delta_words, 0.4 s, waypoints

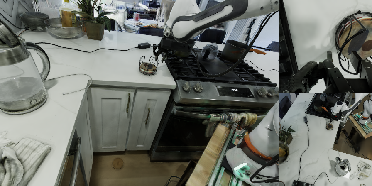R 175 360 801, -10 97 23, -99 -8 -9, 34. Camera 451, 9 62 78, 99 -14 0

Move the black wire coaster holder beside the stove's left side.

R right 8 up 66 near 15 tipaway 1 open 50
